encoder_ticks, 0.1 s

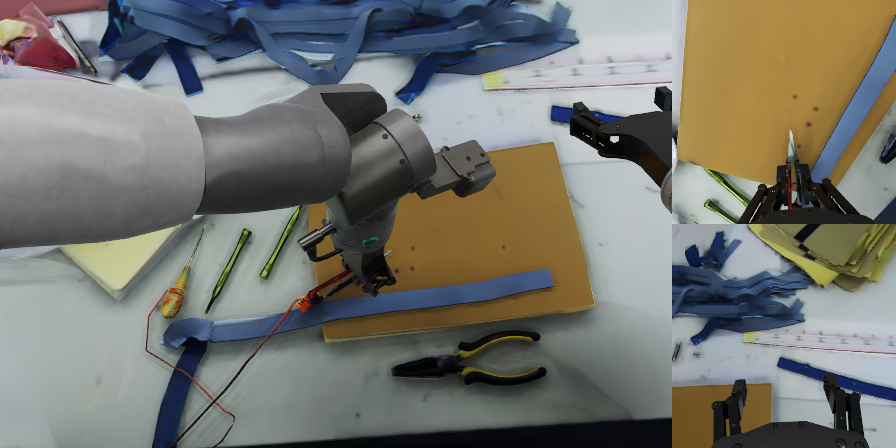R joints -9 20 -1 -124 28 61 -12, 466 -245 165, 80 7 -60, 10 -99 2, 72. L joints -94 7 126 -84 -121 53 17, 365 8 44, 0 1 -100, -88 -47 0, 12. Camera 120 49 856, 34 -3 -94, -8 -100 0
1951,2280,2040,637,2372,2737,1915,72,977,2122,3484,1092,668,2657,2246,12

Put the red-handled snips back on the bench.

1951,2280,2040,637,2372,2737,1915,72,969,2126,3482,1087,667,2660,2246,3
